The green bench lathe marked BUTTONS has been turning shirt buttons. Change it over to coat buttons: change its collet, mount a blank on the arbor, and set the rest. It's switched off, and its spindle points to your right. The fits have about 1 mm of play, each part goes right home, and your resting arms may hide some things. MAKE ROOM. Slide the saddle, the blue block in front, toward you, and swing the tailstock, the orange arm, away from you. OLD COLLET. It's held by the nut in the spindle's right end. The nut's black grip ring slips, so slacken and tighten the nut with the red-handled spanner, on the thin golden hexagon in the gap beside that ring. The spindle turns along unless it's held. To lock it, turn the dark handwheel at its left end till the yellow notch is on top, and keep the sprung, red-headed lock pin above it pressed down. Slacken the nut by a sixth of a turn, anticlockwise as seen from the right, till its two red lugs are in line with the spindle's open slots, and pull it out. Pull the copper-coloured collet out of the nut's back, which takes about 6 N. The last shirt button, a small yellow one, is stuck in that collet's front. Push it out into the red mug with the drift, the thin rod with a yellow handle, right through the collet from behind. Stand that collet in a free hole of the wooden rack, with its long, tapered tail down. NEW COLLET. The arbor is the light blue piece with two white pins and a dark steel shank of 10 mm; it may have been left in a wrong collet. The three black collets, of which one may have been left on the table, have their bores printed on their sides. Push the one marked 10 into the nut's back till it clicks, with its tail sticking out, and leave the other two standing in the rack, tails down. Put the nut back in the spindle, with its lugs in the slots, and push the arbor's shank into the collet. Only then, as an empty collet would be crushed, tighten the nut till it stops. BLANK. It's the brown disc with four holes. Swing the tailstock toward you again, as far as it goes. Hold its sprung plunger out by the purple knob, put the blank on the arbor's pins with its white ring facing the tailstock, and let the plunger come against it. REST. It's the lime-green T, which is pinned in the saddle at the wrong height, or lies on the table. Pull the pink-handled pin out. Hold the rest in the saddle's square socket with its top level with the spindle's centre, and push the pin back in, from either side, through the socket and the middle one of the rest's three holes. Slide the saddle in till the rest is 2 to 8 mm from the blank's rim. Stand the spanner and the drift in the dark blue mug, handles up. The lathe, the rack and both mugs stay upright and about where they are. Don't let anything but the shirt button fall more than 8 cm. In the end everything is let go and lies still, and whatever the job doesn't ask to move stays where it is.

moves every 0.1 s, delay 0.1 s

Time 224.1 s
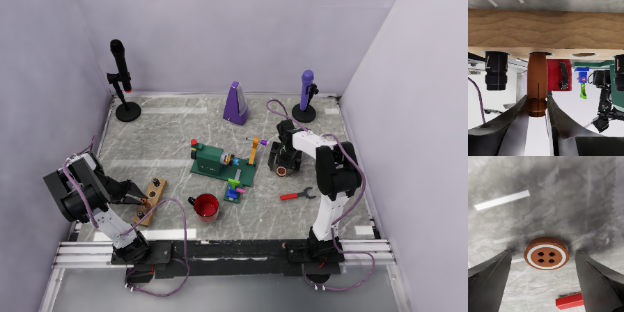C560 R555743375504599515597500475075 L424727330563576484522503598022

hold
L500499500
hold
L499499501
L499499502501501501490
L498499503502501502490
L497499504502501502490
L497499504502501502490
L498499504502501502490
L498501504502501502490
L498503504502501502490
L497504504502501502490
L497506504502501502490
L497508504502501502490
L497511504502501502490
L498514504502501502490
L498517504502501502490
L498517504502501502490
L500500500500500500490
L500500500
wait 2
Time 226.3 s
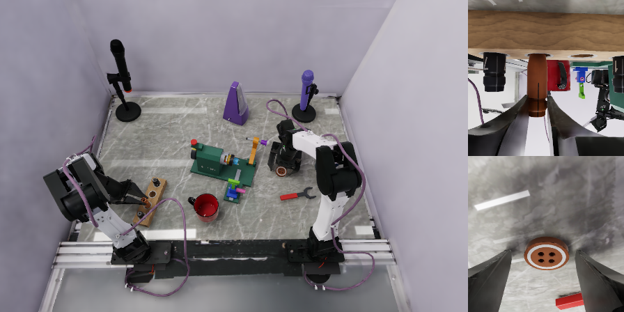C560 R555743375504599515597500475075 L424727330564575484521503598022

L500499500
L499499500501501501490
L499498501
L498497501502501502490
L498496502502502503490
L497496502503502503490
L497496503503502502490
L497496504503501502490
L498497504
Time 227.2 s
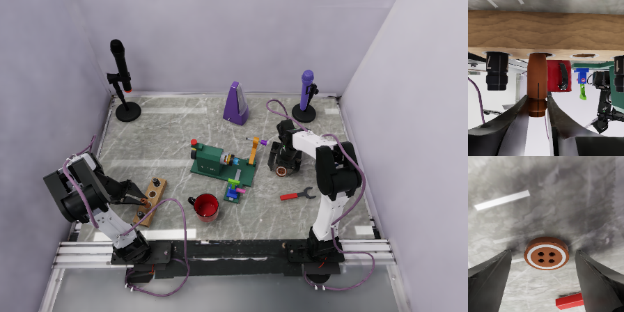C560 R555743375504599515597500475075 L423727330563576484522503598022

L498497504
L498497504
L498497504
L498498504
L499499503
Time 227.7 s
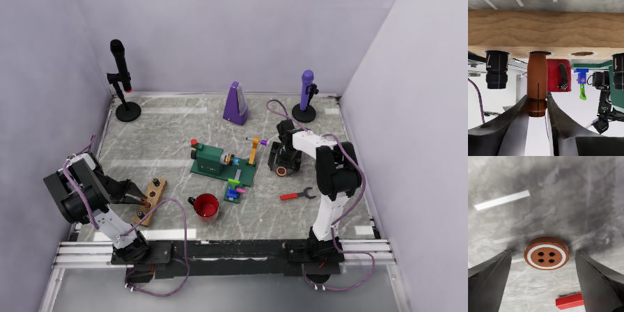C560 R555743375504599515597500475075 L423726330562577485522502598022

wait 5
L500501501
L500502501
L500503500
L500505501
L500506501
L500507500
L500510500
L501513500
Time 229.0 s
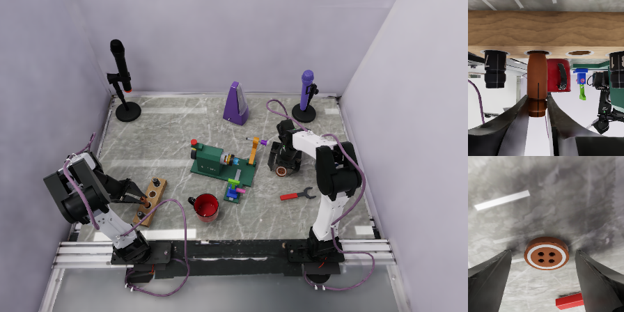C560 R555743375504599515597500475075 L423726331561578485522501597022

L501513500
L502515498
L502517498
L502518498
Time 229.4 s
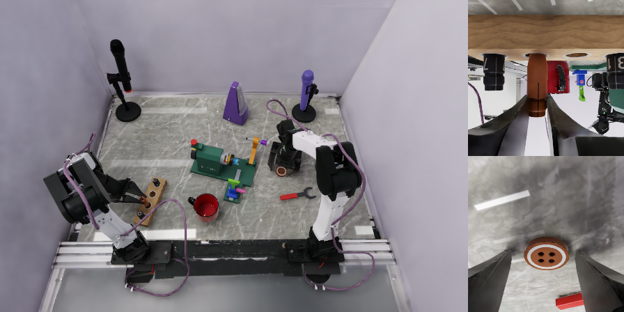C560 R555743375504599515597500475075 L422727331561578486522500598022

L500500500500500500490
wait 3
L500501499
L501501499
L502501498500500499490
L503501498
L503501497
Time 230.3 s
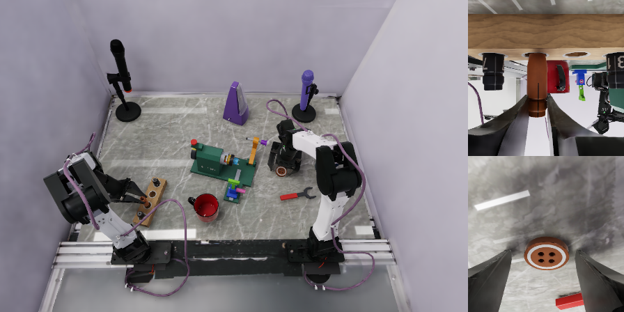C560 R555743375504599515597500475075 L422727331561578486522500597022

L504501497
L504501497
L503501497
L503503497
L503504497498499498490
L503505497
L503506497498499498490
L503506497498499498490
L503506497
L503506497498499498490
L503506497498499498490
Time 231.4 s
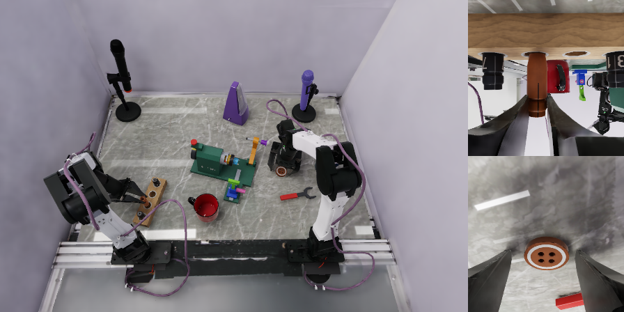C560 R555743375504599515597500475075 L423727331560579486523500597022

L502505497
L501504499
L501502500
hold
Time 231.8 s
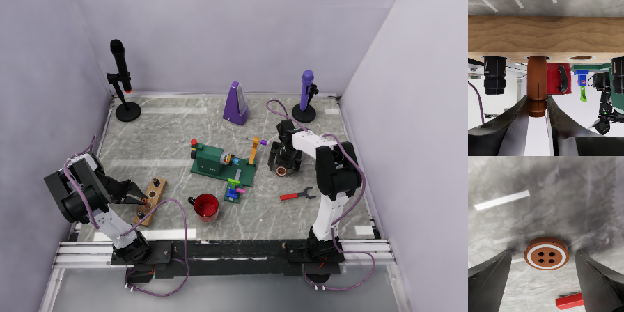C560 R555743375504599515597500475075 L423728330561578485523501597022

hold
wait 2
R501500499 L500502501
R502500499 L500505501
R502500499500500500460 L500507501500500498490
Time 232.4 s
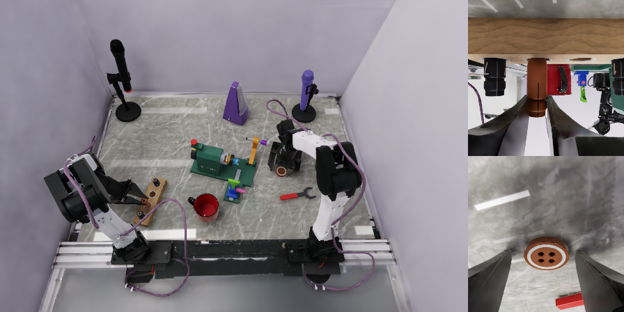C560 R555743375504599515597500475075 L423728330561578485523501597022

R501500499500500500460 L501508501
R500499500501500500460 L500508501
R499499501501500501460 L500508501
R499499501501500501460 L500508500
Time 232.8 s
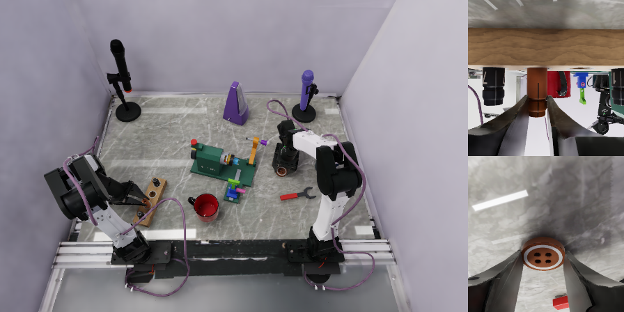C560 R556743375505599514597499476047 L423731330562577485522502597022

R499499501501500501460 L500509500
L500506500
L499503500
L499501500
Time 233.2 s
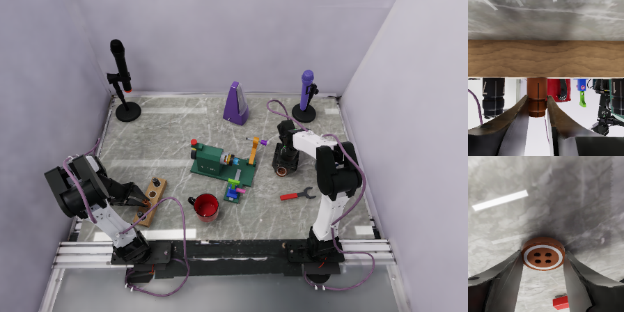C560 R556743375505599514597499476047 L424733330562577485522501597022

hold
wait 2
R499493501 L500500500501500499516
R499486501 L500500501501500499516
R499472501 L500500501501499499516
